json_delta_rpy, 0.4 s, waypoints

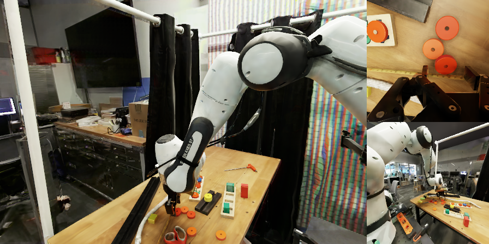R 628 73 32, 10 -17 -98, -52 83 -20, 58. Camera 108 480 561, 72 -65 -22, -68 -73 -5

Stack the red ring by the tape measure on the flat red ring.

{"arm": {"position": {"x": -2.5, "y": -2.9, "z": -15.7}, "rotation": {"roll": 0.0, "pitch": -0.4, "yaw": 1.0}}}
